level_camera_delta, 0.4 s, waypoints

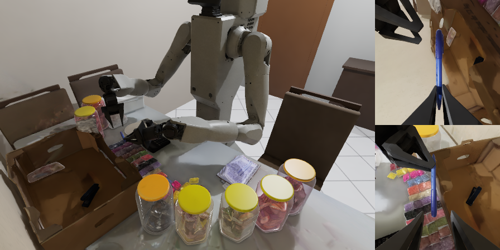R -328 544 796, 32 67 -67, -90 0 -43, 41. L -265 557 707, -95 31 7, 30 95 -13, 9. Camera 828, 0 57 83, 100 0 0

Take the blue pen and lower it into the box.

R513512492500499500499 L497500499501499500491
